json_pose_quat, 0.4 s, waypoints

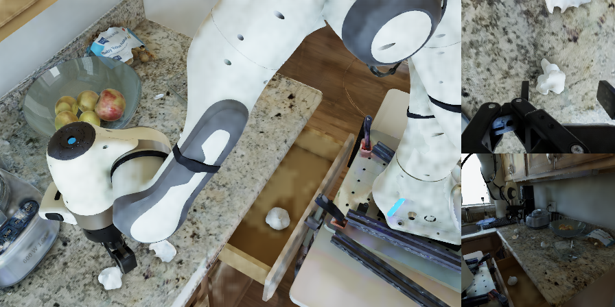R 459 432 103, 1 4 -100, -93 37 1, 72. Camera 83 660 946, 28 -52 -80, -88 -47 0
{"arm": {"position": [0.459, 0.432, 0.103], "rotation": [0.014, -0.563, 0.826, 0.013], "gripper": 0.072}}

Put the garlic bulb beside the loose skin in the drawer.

{"arm": {"position": [0.468, 0.452, 0.082], "rotation": [0.001, -0.573, 0.819, 0.001], "gripper": 0.071}}
